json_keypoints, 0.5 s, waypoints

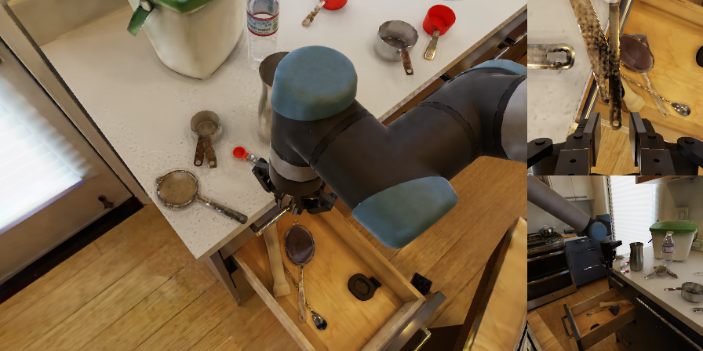R 626 95 32, 0 0 -100, -93 -36 0, 22. Camera 488 268 552, 35 -29 -89, -64 -77 0
{"arm": {"points": [625.4, 94.8, 151.5, 645.3, 102.4, 31.6, 606.2, 87.4, 31.5]}}

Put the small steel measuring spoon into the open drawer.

{"arm": {"points": [626.3, 94.4, 139.0, 645.4, 102.4, 18.9, 606.2, 87.3, 19.0]}}
